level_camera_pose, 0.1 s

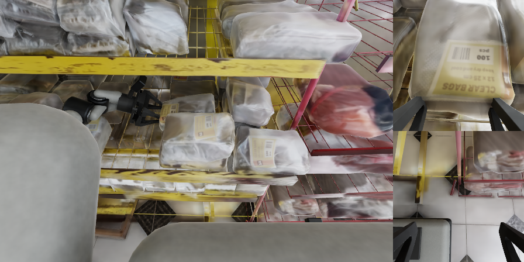R 343 721 172, 0 79 62, 100 0 0, 89. L -115 426 483, 92 38 3, 4 -1 -100, 62. Base. Camera 505, 0 73 69, 100 0 0
R586680293500579562600500500089 L471606371592538503504499400062 B500500500

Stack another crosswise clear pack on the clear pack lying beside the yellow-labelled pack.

L471606371593537503503500400022
